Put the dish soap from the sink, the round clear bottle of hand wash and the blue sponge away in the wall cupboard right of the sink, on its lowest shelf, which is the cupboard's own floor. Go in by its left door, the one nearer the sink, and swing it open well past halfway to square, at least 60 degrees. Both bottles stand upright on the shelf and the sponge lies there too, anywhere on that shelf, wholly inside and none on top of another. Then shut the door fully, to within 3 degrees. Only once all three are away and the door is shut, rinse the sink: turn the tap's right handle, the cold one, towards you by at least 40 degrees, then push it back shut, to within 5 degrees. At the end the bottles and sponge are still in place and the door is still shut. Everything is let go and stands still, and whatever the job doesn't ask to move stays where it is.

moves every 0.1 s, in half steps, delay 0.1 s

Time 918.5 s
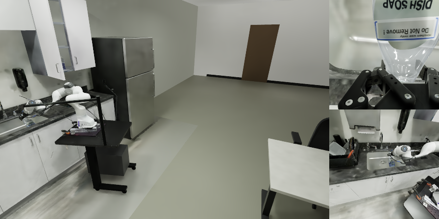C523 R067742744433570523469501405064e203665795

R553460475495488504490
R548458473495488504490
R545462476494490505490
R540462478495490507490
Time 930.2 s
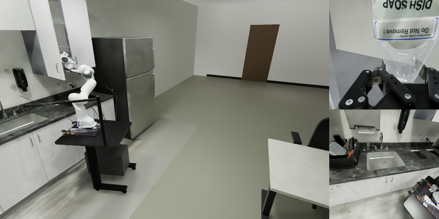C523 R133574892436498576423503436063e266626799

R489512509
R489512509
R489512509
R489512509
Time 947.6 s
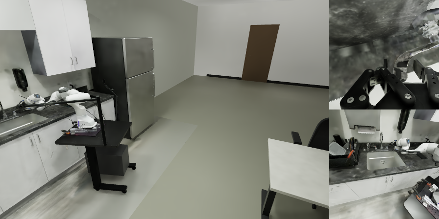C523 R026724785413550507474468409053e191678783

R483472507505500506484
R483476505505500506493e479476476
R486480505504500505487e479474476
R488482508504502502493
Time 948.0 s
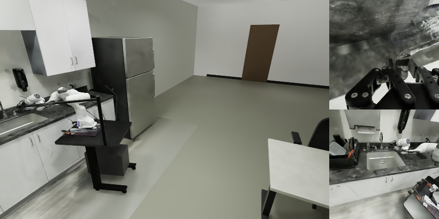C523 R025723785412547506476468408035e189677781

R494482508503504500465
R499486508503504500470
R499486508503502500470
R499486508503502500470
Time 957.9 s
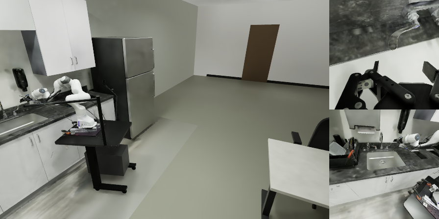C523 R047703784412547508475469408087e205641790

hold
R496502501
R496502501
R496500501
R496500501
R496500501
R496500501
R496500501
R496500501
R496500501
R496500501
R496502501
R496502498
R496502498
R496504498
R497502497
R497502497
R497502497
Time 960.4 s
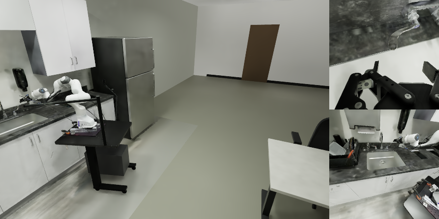C523 R046703784412547509474469408087e205642790

done
